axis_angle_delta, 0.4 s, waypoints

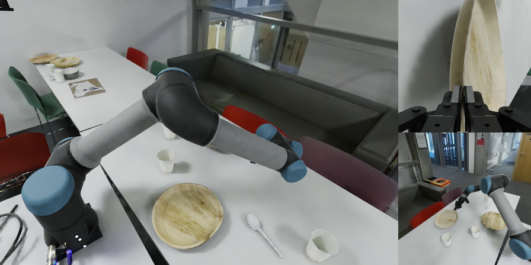R 737 -16 68, -3 88 -48, 9 48 87, 3. Camera 87 -523 735, 49 63 -60, 80 -60 3

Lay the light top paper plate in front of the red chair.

position: -0.1 -0.1 -3.4; rotation: -0.99 0.06 0.12 6.4; gripper: 0.2
